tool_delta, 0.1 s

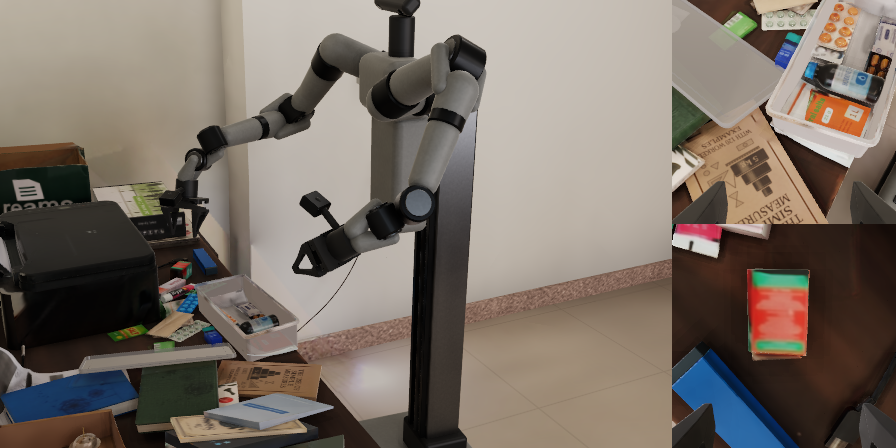R -389 718 1911, -8 97 -24, -96 -1 27, 59. L -56 582 1378, -66 58 48, 59 0 81, 49. Base. Camera 832, 0 34 94, 100 0 0

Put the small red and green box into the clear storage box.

R503501499499502504501 L500500500500500500501 B500500500
